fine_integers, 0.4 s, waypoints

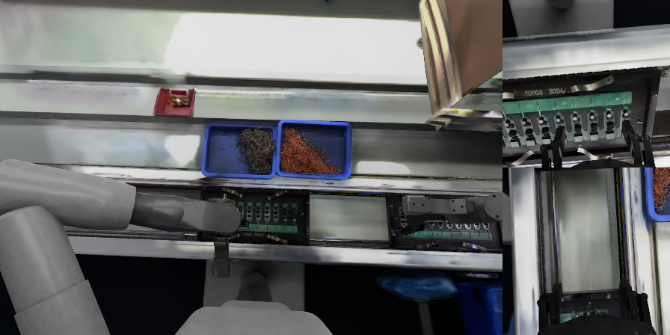R 298 -381 110, 0 48 -88, 100 1 0, 71. L 253 83 66, 0 0 -100, -1 100 0, 72. Camera 217 8 917, 24 2 -97, 5 -100 -1
29796,-38145,11002,-19311,-19529,-4930,7127,25308,8348,6634,91,-31373,-42,7164

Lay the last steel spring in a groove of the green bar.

29796,-38157,10995,-19297,-19531,-4951,7240,25354,8511,6672,94,-31388,-48,7240
